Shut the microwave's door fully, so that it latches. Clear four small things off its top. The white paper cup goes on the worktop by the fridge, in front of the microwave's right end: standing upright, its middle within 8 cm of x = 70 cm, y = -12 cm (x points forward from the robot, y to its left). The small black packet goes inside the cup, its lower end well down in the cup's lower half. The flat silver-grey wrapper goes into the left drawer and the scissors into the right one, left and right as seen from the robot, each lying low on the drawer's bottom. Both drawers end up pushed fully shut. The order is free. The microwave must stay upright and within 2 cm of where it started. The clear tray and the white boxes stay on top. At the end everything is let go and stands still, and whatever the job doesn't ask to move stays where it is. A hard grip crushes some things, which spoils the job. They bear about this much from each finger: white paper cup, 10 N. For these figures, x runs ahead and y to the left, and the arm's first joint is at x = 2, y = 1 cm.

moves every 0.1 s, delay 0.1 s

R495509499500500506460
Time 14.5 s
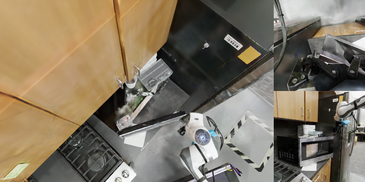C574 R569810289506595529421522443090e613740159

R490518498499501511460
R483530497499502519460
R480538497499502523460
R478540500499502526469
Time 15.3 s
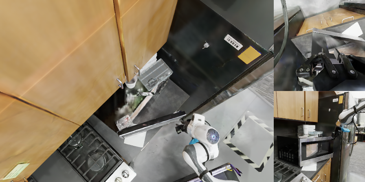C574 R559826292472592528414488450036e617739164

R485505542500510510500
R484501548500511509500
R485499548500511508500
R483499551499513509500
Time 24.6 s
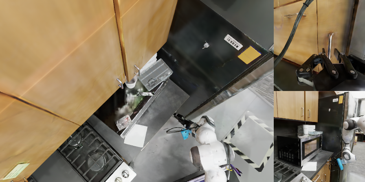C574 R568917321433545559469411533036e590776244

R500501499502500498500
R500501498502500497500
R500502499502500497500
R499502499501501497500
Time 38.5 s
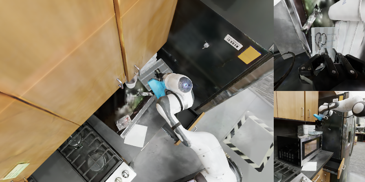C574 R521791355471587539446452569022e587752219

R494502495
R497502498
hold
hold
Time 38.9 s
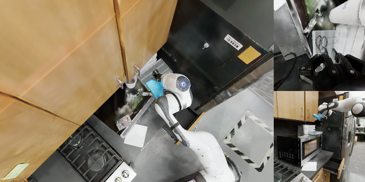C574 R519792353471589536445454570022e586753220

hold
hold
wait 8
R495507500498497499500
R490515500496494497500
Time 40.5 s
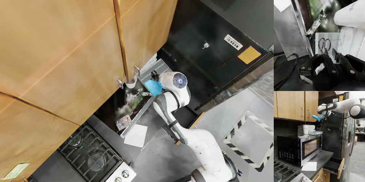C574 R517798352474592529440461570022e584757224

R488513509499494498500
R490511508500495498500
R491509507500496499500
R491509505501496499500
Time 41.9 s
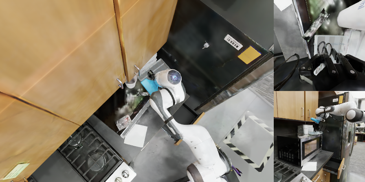C574 R514804355475593526437464569022e581762229

R496501504
R498500503
R499499502
R500499501
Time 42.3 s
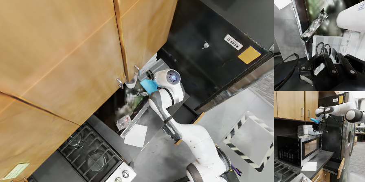C574 R513805356474593527436463567022e581763230

hold
hold
hold
hold
R501500499500500500479
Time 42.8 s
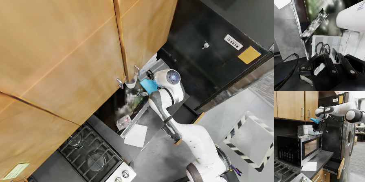C574 R513805356474593527436462567022e581763230

R501500499500500500479
R501500499500500500482
R501500499500500500492
R501500499500500500493
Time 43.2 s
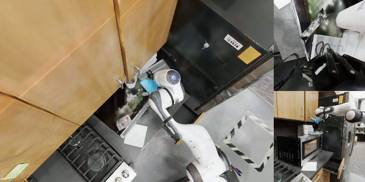C574 R513804356474593527436462567008e581763230

R501500499500500500493
R502486498502500503493
R502472498505500505493
R506465492506500506493
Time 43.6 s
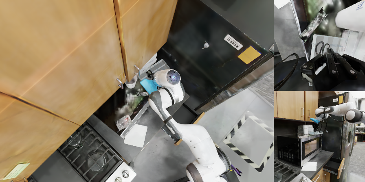C574 R513802357473592530437460566008e581761229

R511462484505500507493
R520471471503500506493
R528480461500499504493
R527490461499499503493
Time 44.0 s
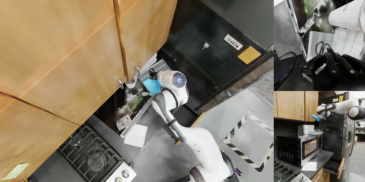C574 R516792355469588535438453564007e585756223

R530495457498499502493
R532498455497498501493
R536500453497498501493
R529500462497498501493
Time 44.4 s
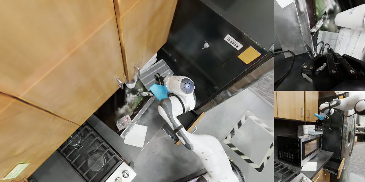C574 R525791346470589533437455563007e590748213

R531501462497498500493
R532503461496497499493
R536505458495496499493
R530503465495496499493
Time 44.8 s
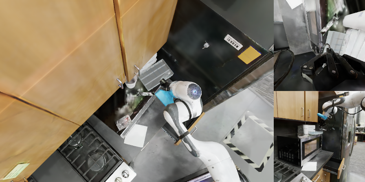C574 R533791338472591531434458562007e594744205

R532505463494496499493
R533508461494495499493
R536512458493495498493
R528509465494496499493
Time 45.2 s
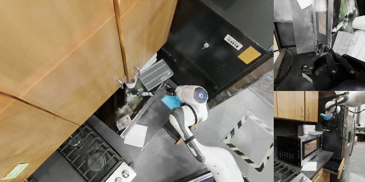C574 R542793330474593527429463560007e598741199

R526515466495497499493
R525521467495496499493
R528529465494496499493
R523522472495497500493
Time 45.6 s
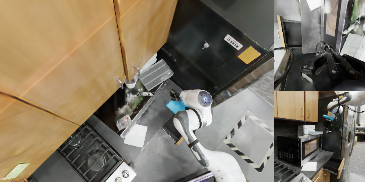C574 R548799323477595522426468559007e600740193

R522525474496498500493
R520528476497498500493
R520534475498498500493
R516526481
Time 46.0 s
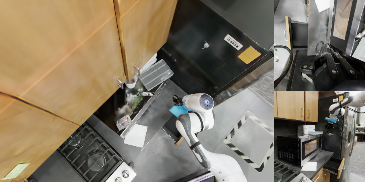C574 R554808317479596517423473558007e602739190

R516529482499499500493
R516531483499499500493
R517537483499499499493
R515528487
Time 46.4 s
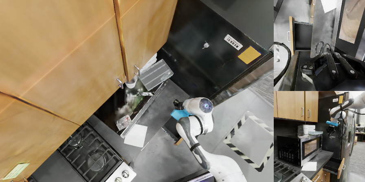C574 R557819313480597515421475557007e602738188

R515530487
R515531487500500500493
R517537486499499499493
R514528488
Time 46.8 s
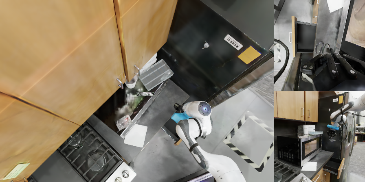C574 R560830310482597513420477556007e603738188

R514529489
R514532490500500499493
R516538489
R513530492499500499493
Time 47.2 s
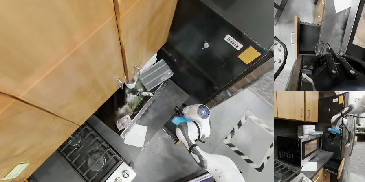C574 R562840306483598512419479555007e603738188

R514533493
R513535494499500499493
R514541494
R512532496
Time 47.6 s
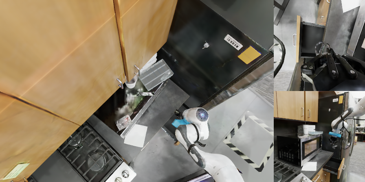C574 R565850303485598510418481554007e602739190

R511534497500500500493
R510535497500500500493
R510540496
R510545496499501500493
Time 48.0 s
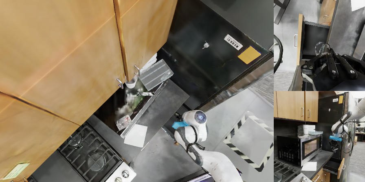C574 R567861301486599510417483553007e601740194

R509548497
R508547499
R506548501
R504548502
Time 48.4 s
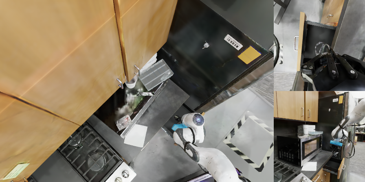C574 R569876299487599509416485553007e598742202

R503546503
R501547503
R500548503
R500546504
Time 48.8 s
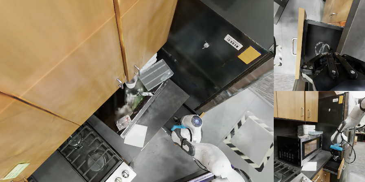C574 R570890299487599509417484553007e595746211

R501547504
R502546505
R502539507
R503535508
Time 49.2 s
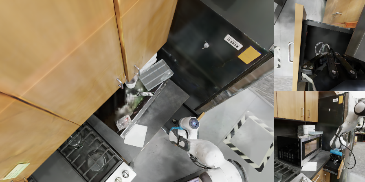C574 R569903297487599508416485553007e592752220

R503530509
R503526509
R503519508
R503516508
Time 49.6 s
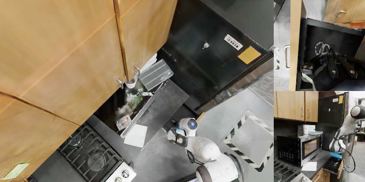C574 R570912297487599508416485552007e591756227

R503513507
R503511507
R503511506
R503511506
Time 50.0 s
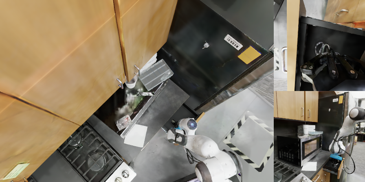C574 R570915298487599508416484552007e591759230

R503511506
R504510506
R504507506
R504505506
